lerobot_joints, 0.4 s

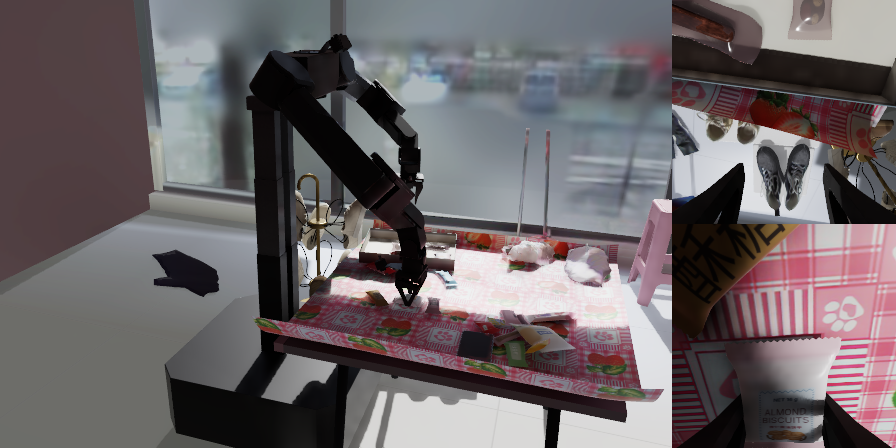R joints -54 21 111 -75 52 50 -17, 465 -139 14, -1 0 -100, 9 100 0, 45. L joints 18 -67 -57 106 36 -32 -58, 348 340 144, 0 0 -100, -97 -24 0, 52. Torso joints 100. Base. Camera 746 -1612 778, -30 89 -34, 95 32 0
{"right_j1.pos": -53.9, "right_j2.pos": 21.2, "right_j3.pos": 111.3, "right_j4.pos": -75.4, "right_j5.pos": 51.8, "right_j6.pos": 50.3, "right_j7.pos": -16.6, "right_grip.pos": 45, "left_j1.pos": 17.9, "left_j2.pos": -66.8, "left_j3.pos": -57.5, "left_j4.pos": 105.6, "left_j5.pos": 36.0, "left_j6.pos": -32.1, "left_j7.pos": -57.8, "left_grip.pos": 52, "t1.pos": 100.0, "forward.pos": 0.0, "left.pos": 0.0, "turn_left.pos": 0.0}

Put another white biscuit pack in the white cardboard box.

{"right_j1.pos": -55.1, "right_j2.pos": 22.8, "right_j3.pos": 107.9, "right_j4.pos": -82.3, "right_j5.pos": 47.4, "right_j6.pos": 58.1, "right_j7.pos": -14.0, "right_grip.pos": 40, "left_j1.pos": 17.9, "left_j2.pos": -66.8, "left_j3.pos": -57.5, "left_j4.pos": 105.6, "left_j5.pos": 36.0, "left_j6.pos": -32.1, "left_j7.pos": -57.8, "left_grip.pos": 52, "t1.pos": 100.0, "forward.pos": 0.0, "left.pos": 0.0, "turn_left.pos": 0.0}
